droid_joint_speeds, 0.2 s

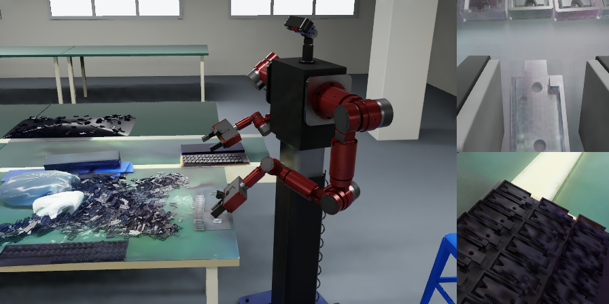R joints 51 -91 77 115 -49 -15 -154, 280 -428 94, 91 2 -41, 14 -95 28, 78. L joints -87 -94 154 -103 34 71 -42, 436 135 20, 66 -26 -70, -37 -93 0, 26. Camera 953 1674 855, -33 -88 -34, -94 35 0

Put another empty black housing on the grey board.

[0.00, 0.00, 0.00, 0.00, 0.00, 0.00, 0.00, 0.01, -0.04, -0.03, 0.04, -0.16, -0.05, 0.19, 0.07, 0.67]
